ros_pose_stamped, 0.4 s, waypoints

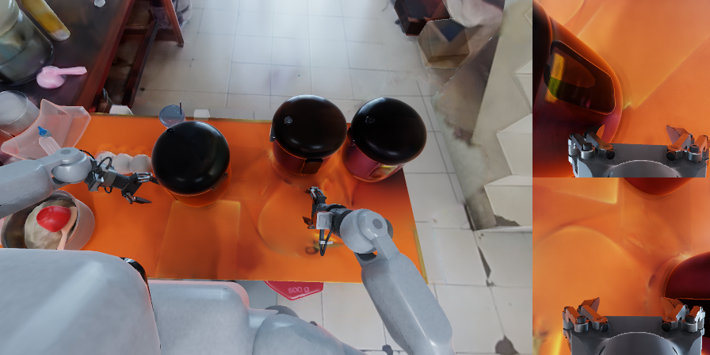R 336 -319 142, 42 27 -87, 90 -1 43, 88. L 385 230 56, -1 -57 -82, -66 63 -42, 89. Camera 107 -175 931, 38 -1 -92, 3 -100 2
right_pose: {position: {x: 0.3361, y: -0.3194, z: 0.1420}, orientation: {x: 0.666, y: 0.699, z: 0.252, w: 0.062}}
right_gripper: {position: 0.0884}
left_pose: {position: {x: 0.3847, y: 0.2301, z: 0.0558}, orientation: {x: 0.332, y: -0.895, z: 0.275, w: 0.110}}
left_gripper: {position: 0.0888}

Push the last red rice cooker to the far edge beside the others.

right_pose: {position: {x: 0.3365, y: -0.3199, z: 0.1426}, orientation: {x: 0.666, y: 0.699, z: 0.252, w: 0.062}}
right_gripper: {position: 0.0894}
left_pose: {position: {x: 0.3884, y: 0.2148, z: 0.0602}, orientation: {x: 0.329, y: -0.895, z: 0.282, w: 0.107}}
left_gripper: {position: 0.0894}
